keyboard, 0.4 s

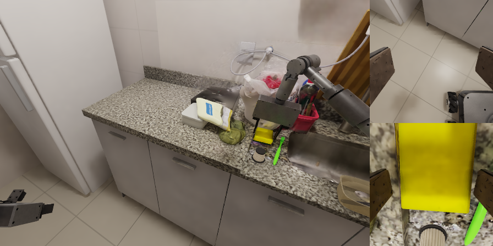R 344 477 596, -4 99 10, 90 8 -43, 78. L -460 520 286, -4 83 56, 100 3 3, 78. Base. Camera 716, 0 58 82, 100 1 0

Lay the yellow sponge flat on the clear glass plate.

R> d1 f5 w2
